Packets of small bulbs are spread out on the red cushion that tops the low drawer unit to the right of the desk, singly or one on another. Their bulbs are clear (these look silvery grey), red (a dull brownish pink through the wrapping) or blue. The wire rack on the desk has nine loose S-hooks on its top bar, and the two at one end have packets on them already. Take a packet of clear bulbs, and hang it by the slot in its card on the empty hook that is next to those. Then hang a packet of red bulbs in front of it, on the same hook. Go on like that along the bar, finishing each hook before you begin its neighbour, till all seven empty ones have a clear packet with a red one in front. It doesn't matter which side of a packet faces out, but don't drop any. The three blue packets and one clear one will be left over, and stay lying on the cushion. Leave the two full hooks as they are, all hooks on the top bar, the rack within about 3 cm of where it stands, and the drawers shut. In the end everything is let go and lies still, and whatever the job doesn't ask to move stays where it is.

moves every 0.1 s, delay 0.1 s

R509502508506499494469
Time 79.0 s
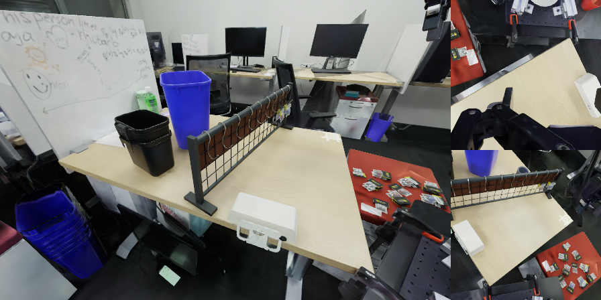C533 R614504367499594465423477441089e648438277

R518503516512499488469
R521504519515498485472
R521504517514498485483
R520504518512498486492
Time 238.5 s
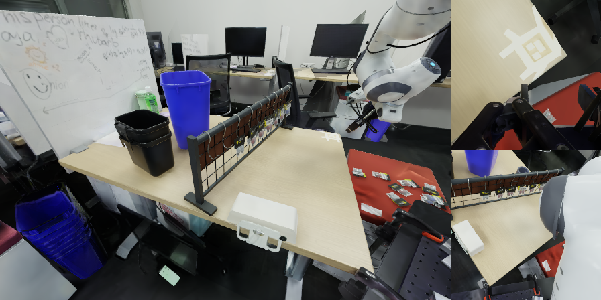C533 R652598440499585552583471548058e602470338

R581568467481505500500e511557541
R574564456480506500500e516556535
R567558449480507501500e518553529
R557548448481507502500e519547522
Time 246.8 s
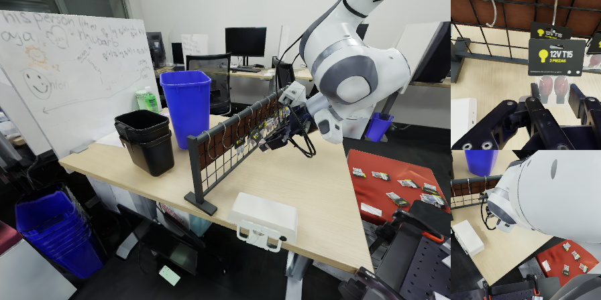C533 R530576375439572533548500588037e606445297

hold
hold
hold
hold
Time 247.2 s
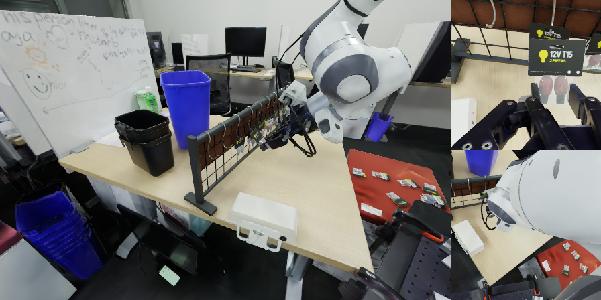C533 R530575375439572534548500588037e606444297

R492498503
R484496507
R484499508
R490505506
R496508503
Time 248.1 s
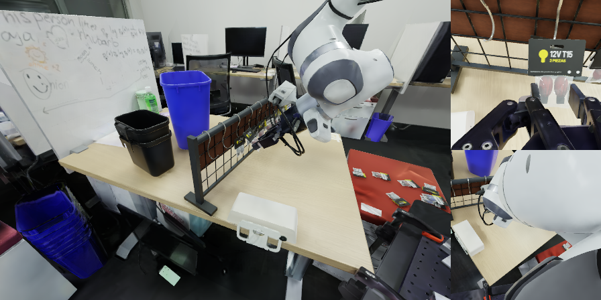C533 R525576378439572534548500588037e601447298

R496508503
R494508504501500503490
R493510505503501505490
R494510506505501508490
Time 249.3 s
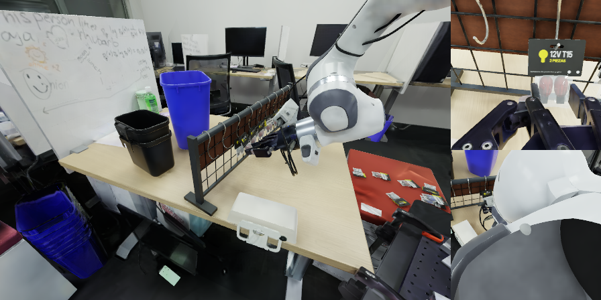C533 R519584381425551542549500587037e592452300

R498499501
hold
hold
hold
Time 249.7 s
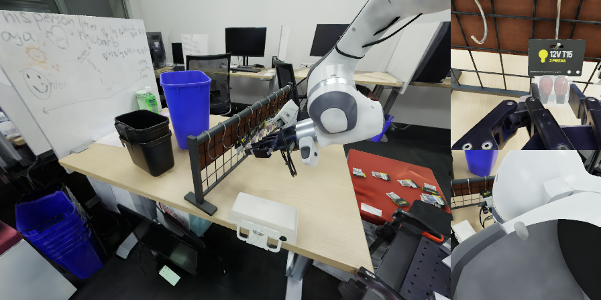C533 R519584382425551542549500587037e592453300

R500501499500500500515
R500501499500500500515
R500501499500500500515
R500500500500500500506
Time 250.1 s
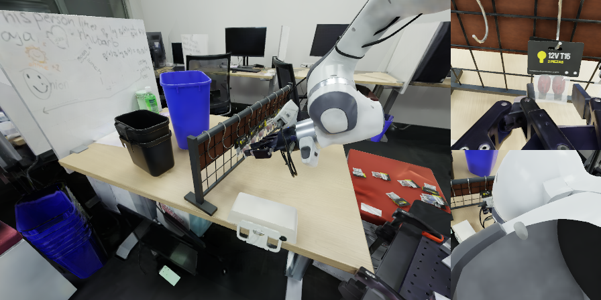C533 R519584382425551542548500587046e592453300

hold
hold
hold
hold
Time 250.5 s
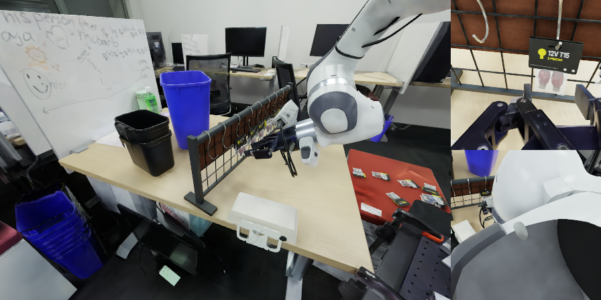C533 R519584381425551542548500587052e592453300

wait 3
R507493497500500500506
R514487494500500500506
R525476496501495500500
R531470500502490499500
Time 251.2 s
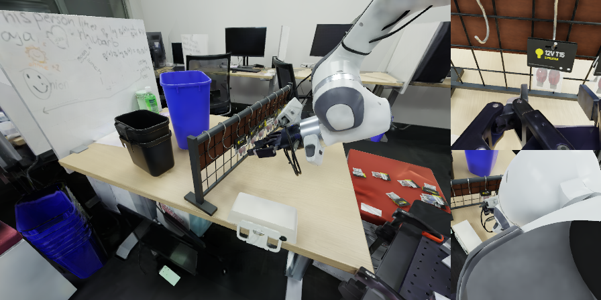C533 R521582381425551542549500587058e595451300

R536466513502488499500
R535465519502487500500
R527473519501488500500
R521481516501490500500
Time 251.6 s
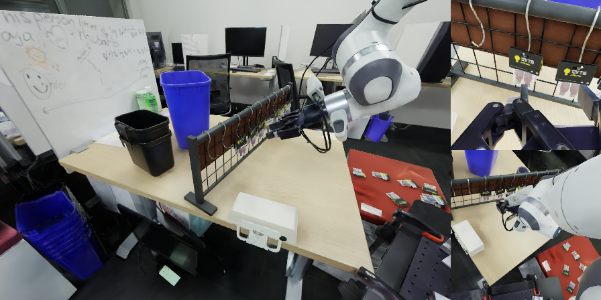C533 R536567386419550531533495594058e613443301

R509493507500495499500
R502497502
R498501497
R499501498
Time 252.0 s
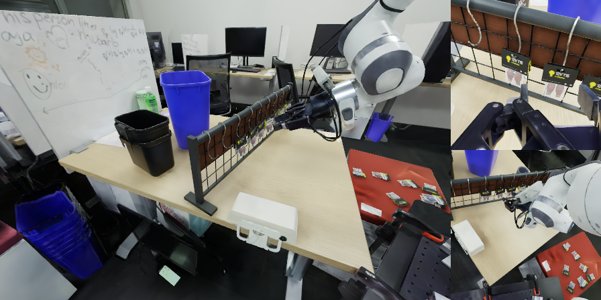C533 R540564389418550526527495596058e617442302

hold
hold
R504502506502499499500e498501502
R516507525508497494500e490505508
R535515550515494488500e479511518
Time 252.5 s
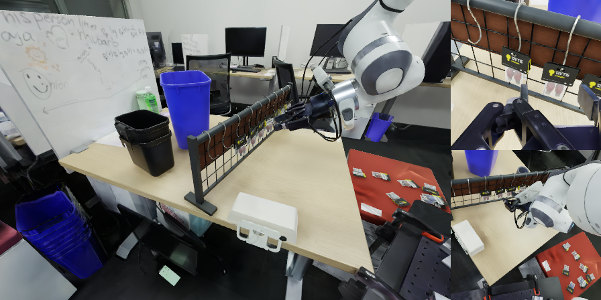C533 R541564391418551527526491596058e616443303

R555524571519491481500e470518528
R575533579521487476500e468526539
R596539581520483470500e470533548
R616545576517479466500e477541556
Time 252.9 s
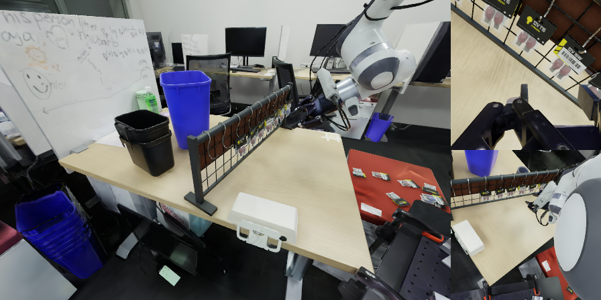C533 R563573415430564532509463593058e608448312

R632548565512476463500e486548560
R642550547505474464500e497553562
R646549528499473465500e508556559
R640545511494473468500e516555552
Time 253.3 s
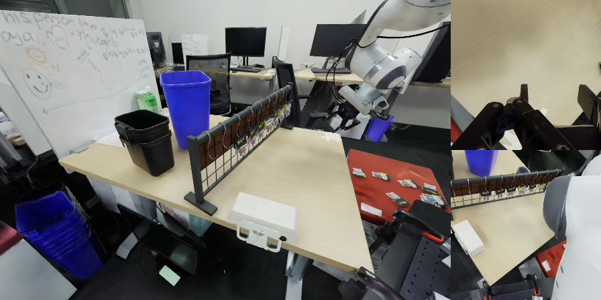C533 R627595441465591525449460576058e603469338

R626539498490476473500e521552543
R605531489488480479500e522545533
R577521488489485485500e519534523
R543511491493491492500e512520512
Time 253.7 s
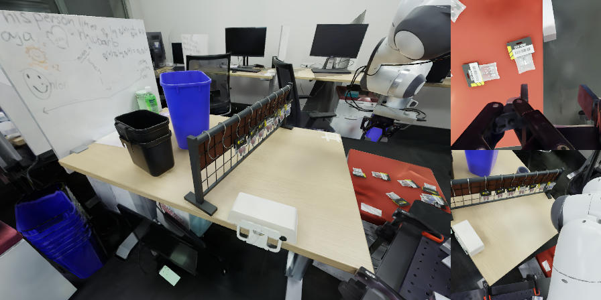C533 R677611439496600505418494557058e611489355

R513503497497496497500e504507504
hold
hold
hold
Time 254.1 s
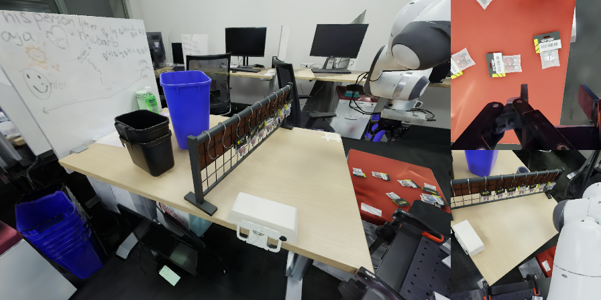C533 R684613437500600500415500552058e614493357

hold
hold
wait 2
R498512502500498500500
R496523504500495500500
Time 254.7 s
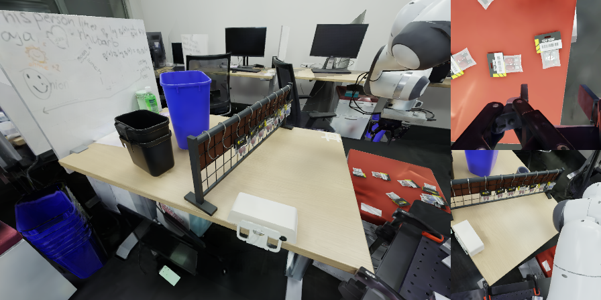C533 R684613437500600500415500552058e614493357

R497535506500494500500
R498538507500494500500
R497536508501494501500
R498522507501496500500
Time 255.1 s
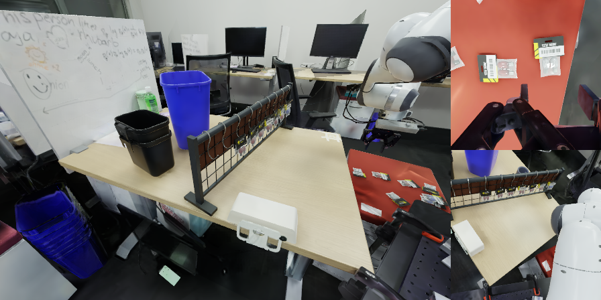C533 R682626438500600499410501545058e615500360

R498523505501497500500
R497528505500496500500
R497539506501495500500
R501527505
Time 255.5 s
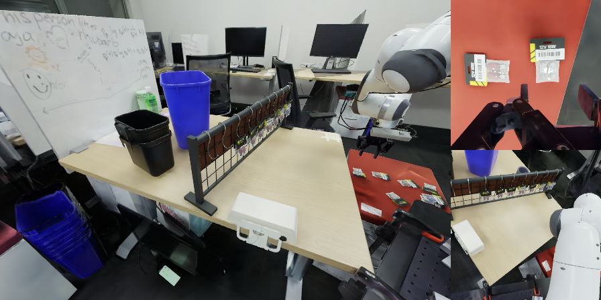C533 R680637439500600499408501539058e617507362

R499523505
R498522504500498501500
R499531503
R502529502
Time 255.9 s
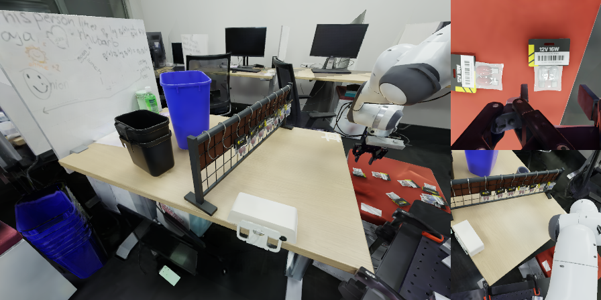C533 R680647440500600499407500536058e619515363

R500513504
R499508504
R500510502
R501515500
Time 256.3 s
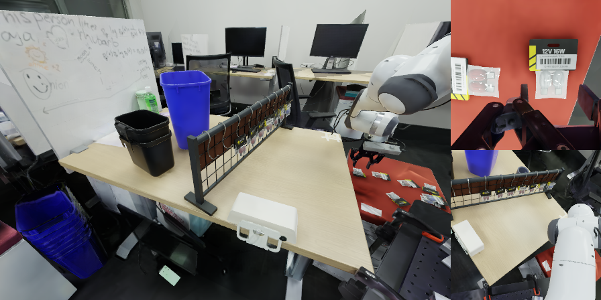C533 R680652441500600499407500536058e621520363

R501511501
R500507502
R500506502e508501501
R500509501e509502501
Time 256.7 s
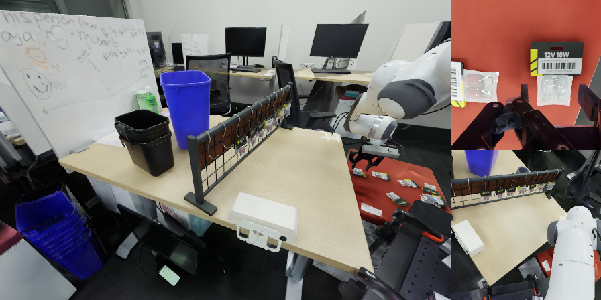C533 R680657441500600499407500536058e622523364

R501508501
R500504502
R500504501
R500505500500499500467
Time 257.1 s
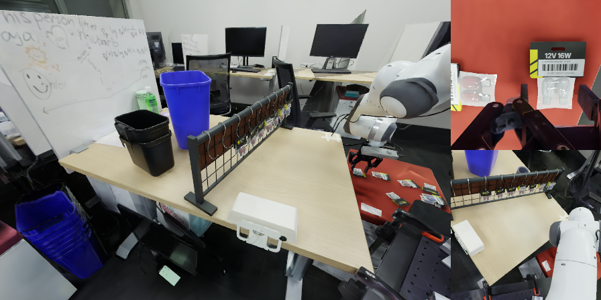C533 R680659441500600500407500536058e625524364

R501504500500499500467
R501502501501499500471
R501501501500500500481
R501501501500500500489
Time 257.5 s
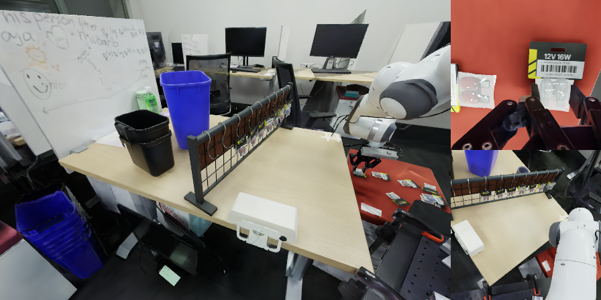C533 R680660441500600499406500535037e625524364

R501501500500500500489
R501501500500500500489
R500501500
hold
R500492500
R499483499
R495467495501502500490
R491457490502504500490
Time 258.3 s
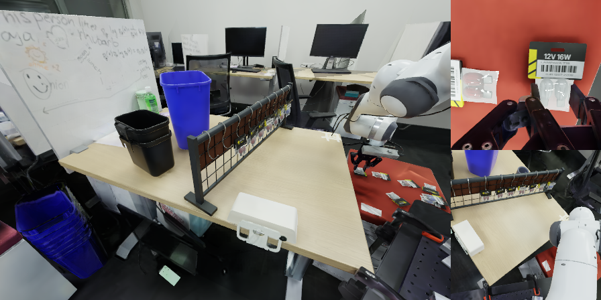C533 R680658441500600500407500536037e625523364

R485452483503505499490
R481451478503506498490
R477452473503507498490
R475453471503507499490
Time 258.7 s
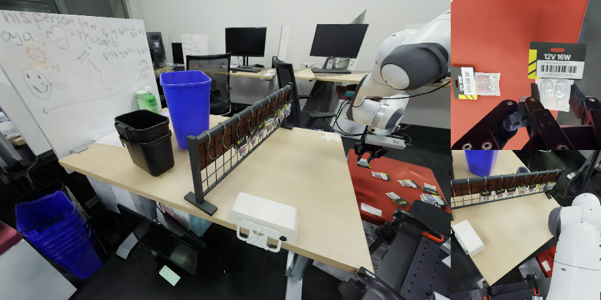C533 R674637436502600504410500543037e614503360

R474457469504507499490
R473459468504508499490
R471460466504507499490
R470461465503507499490
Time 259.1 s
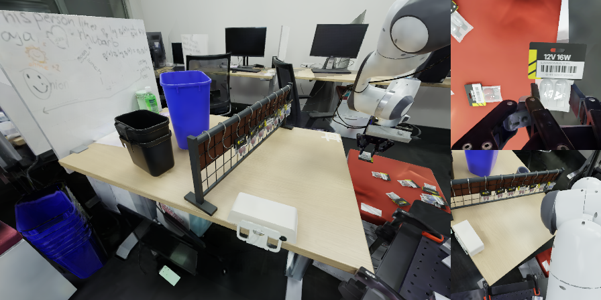C533 R665622426504600509414499551037e603486350

R470462464503507500490
R470464464503507500490
R469465463504507500490
R469466462504507499490
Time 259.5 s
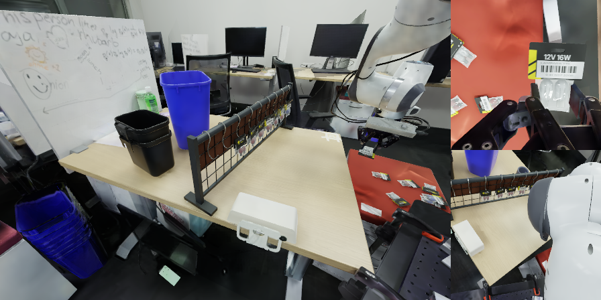C533 R651605412506599514420496560037e596468332

R473472467503506500490
R478478472502505500490
R491489485
R498497493
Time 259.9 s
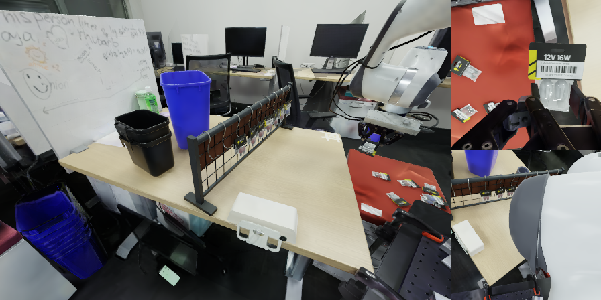C533 R641595402508598518425494566037e595457315

R501501498
R500501498
R498501497
R499501497
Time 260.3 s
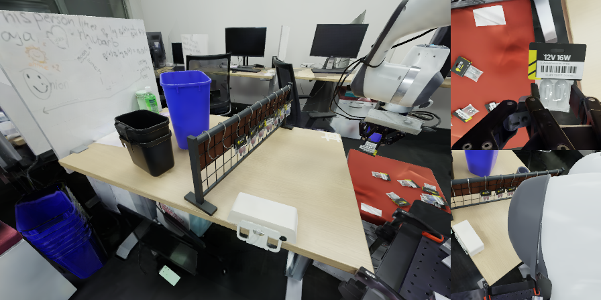C533 R641594401508598518425494566037e595456314

R500501498
hold
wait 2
R495499500500501501490e499500498
R484498503502504503490e496500494
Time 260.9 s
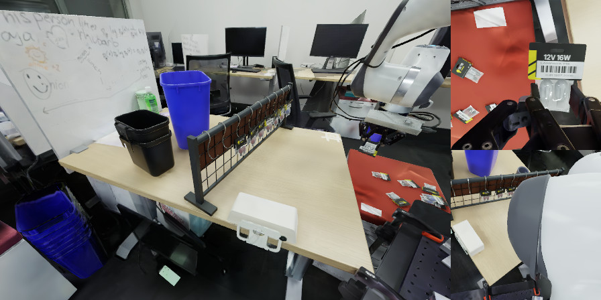C533 R641595401508598518426494567037e595456313

R467495507505509506490e493499488
R449492510508513509490e489499481
R436490508509516512490e487499475
R424488504508519515490e486499470
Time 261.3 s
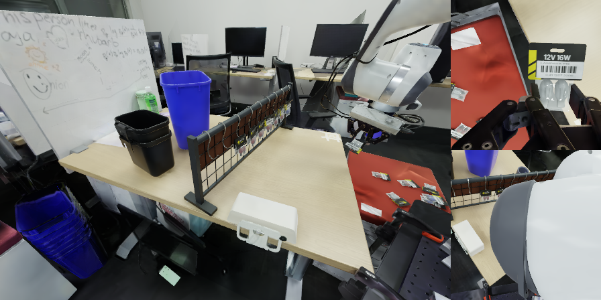C533 R625593404501597525438481576037e592455308

R416486499507522518490e488499467
R408484492506523521490e490499463
R405484482504524524490e492499461
R404484472501524526490e495499459
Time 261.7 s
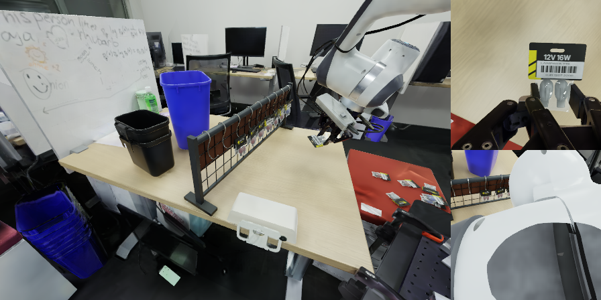C533 R588587402484592536474461588037e588455294

R406483464498523526490e498499460
R410484456495522527490e502499460
R418485451492521526490e505499463
R428486448490519525490e507499466
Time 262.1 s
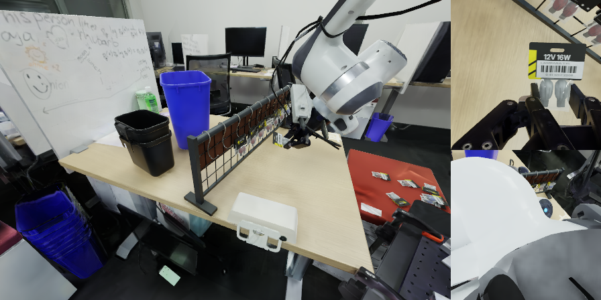C533 R548581386462583540521465591037e587454278

R438486448489516522490e509499470
R449488450489513519490e510499474
R461491458490511515490e509499480
R473493470492508510490e507499486
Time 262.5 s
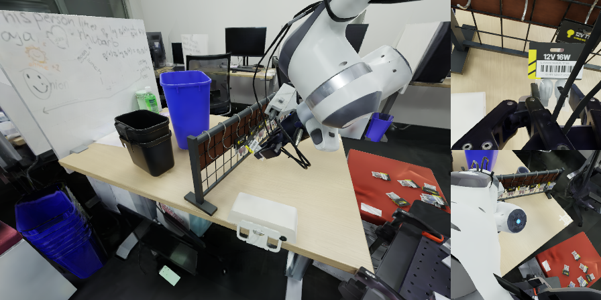C533 R525577367447576538547488588037e590454267

R486495483496505506490e504499493
R495497495499502502490e502499498
hold
R500499502
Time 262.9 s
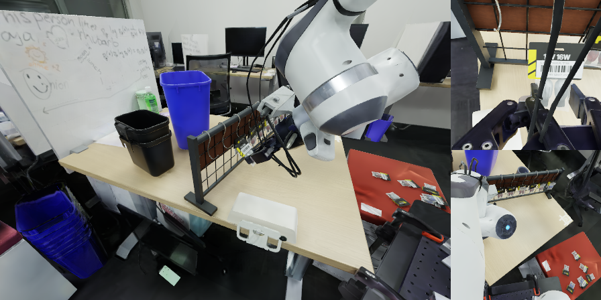C533 R517575358443573537554499584037e591454263

hold
hold
hold
hold
hold
